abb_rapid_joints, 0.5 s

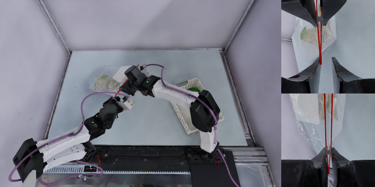R joints 52 112 92 -25 5 84, 320 134 171, 52 50 -69, -35 -61 -71, 9. L joints -49 52 22 6 -35 36, 263 178 151, 92 -18 -34, -38 -58 -72, 18. Camera -171 9 958, 50 3 -86, 1 -100 -3
T_ROB_R: MoveAbsJ [52.1,111.6,91.9,-24.7,5.2,84.4], vmax, fine, tool0;
T_ROB_R: g_MoveTo 8.9;
T_ROB_L: MoveAbsJ [-48.7,52.1,21.7,5.5,-35.4,36.1], vmax, fine, tool0;
T_ROB_L: g_MoveTo 17.9;

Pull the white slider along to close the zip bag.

T_ROB_R: MoveAbsJ [52.1,111.6,91.9,-24.6,5.2,84.4], vmax, fine, tool0;
T_ROB_R: g_MoveTo 0.0;
T_ROB_L: MoveAbsJ [-48.7,51.9,23.2,6.5,-34.8,36.3], vmax, fine, tool0;
T_ROB_L: g_MoveTo 0.0;
